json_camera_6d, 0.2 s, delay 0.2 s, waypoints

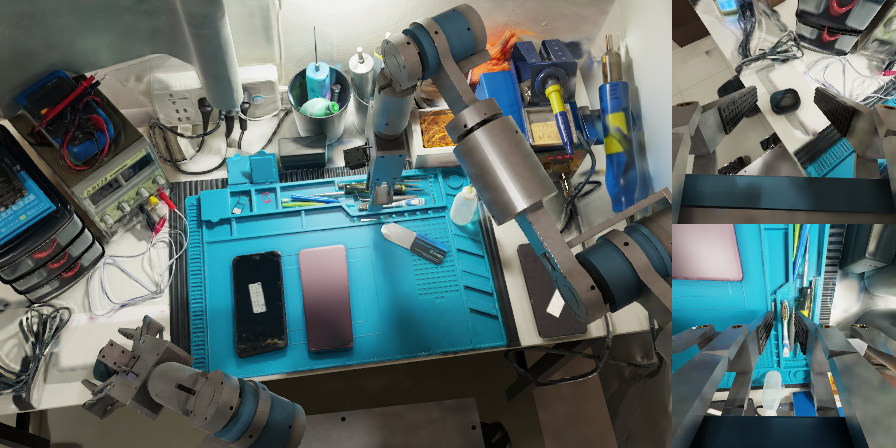R 60 -45 1066, -3 37 93, -9 -92 37, 28. L -319 188 943, -57 5 82, 48 -79 38, 74. Camera 1000, 0 -43 -90
{"right": {"position": [0.060, -0.045, 1.066], "rotation": [-0.995, 0.074, -0.063, -0.093, -0.925, 0.370], "gripper": 0.028}, "left": {"position": [-0.319, 0.188, 0.943], "rotation": [-0.670, -0.608, -0.426, 0.479, -0.792, 0.378], "gripper": 0.074}}

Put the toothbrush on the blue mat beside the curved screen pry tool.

{"right": {"position": [0.058, -0.046, 1.070], "rotation": [-0.995, 0.080, -0.061, -0.097, -0.925, 0.367], "gripper": 0.022}, "left": {"position": [-0.319, 0.188, 0.943], "rotation": [-0.664, -0.616, -0.424, 0.492, -0.787, 0.373], "gripper": 0.076}}
